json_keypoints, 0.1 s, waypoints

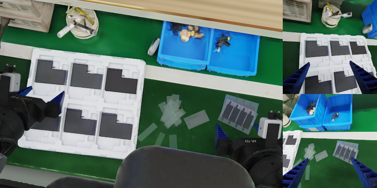R 247 -196 136, 65 31 -69, 17 -95 -27, 103. L 263 295 102, 67 -25 -70, -3 -95 30, 97. Camera 137 26 1137, 15 2 -99, 16 -99 0
{"right": {"points": [168.7, -233.7, 218.6, 236.9, -137.6, 152.9, 257.6, -254.5, 119.2]}, "left": {"points": [182.9, 324.1, 185.6, 261.5, 239.0, 119.3, 265.4, 350.3, 84.0]}}

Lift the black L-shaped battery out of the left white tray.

{"right": {"points": [181.1, -236.7, 226.1, 243.0, -133.7, 164.6, 261.2, -246.5, 118.0]}, "left": {"points": [197.1, 313.0, 185.8, 276.9, 228.7, 120.7, 269.2, 334.6, 76.0]}}
